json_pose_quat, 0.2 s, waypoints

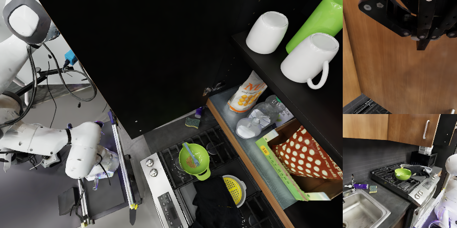R 321 21 934, 46 -49 -74, -75 -66 -3, 0. Camera 293 -342 1357, 17 42 -89, 93 -37 0
{"arm": {"position": [0.321, 0.021, 0.934], "rotation": [0.137, 0.849, -0.388, 0.332], "gripper": 0.000}}

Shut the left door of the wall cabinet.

{"arm": {"position": [0.337, 0.008, 0.913], "rotation": [0.159, 0.837, -0.409, 0.326], "gripper": 0.001}}
